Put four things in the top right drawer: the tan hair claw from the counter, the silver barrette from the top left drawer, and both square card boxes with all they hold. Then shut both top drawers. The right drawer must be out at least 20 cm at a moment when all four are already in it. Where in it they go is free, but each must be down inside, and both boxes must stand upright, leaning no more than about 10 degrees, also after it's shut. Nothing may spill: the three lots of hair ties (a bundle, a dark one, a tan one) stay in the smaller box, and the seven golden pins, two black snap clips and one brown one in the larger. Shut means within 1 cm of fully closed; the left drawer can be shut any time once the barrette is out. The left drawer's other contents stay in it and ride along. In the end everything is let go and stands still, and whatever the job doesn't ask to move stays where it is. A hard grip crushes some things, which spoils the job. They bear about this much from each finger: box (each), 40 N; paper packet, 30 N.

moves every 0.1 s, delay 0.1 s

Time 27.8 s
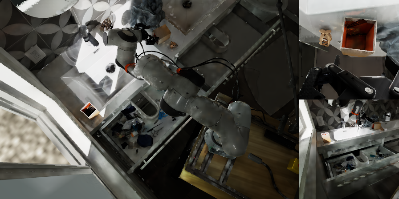C572 R505785448572552546447499585084e530714329

R487507492
R488507491
R489507491
R490507492
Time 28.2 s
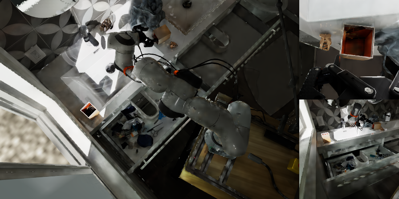C572 R503788446573550547446499584084e528716328

R491507492
R491507492
R491507491
R492505492
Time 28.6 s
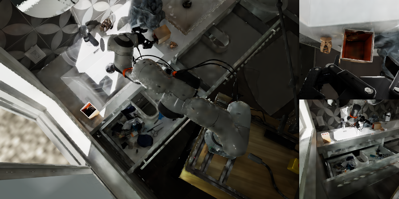C572 R501790445573549548446499584084e528718328

R493503493
R494501495
R495501495
R496500496
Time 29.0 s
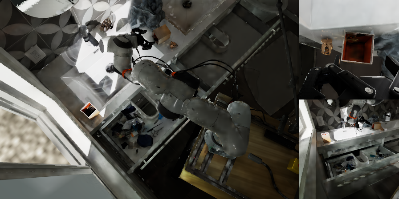C572 R500791444573549548446499584084e527718328

R497500498
hold
hold
R502499502
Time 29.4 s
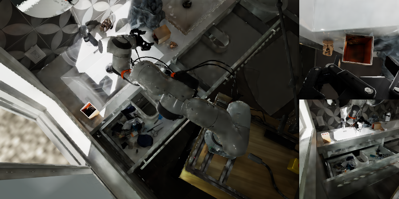C572 R499791443573550547446499584084e527719327

R502499501
hold
hold
hold
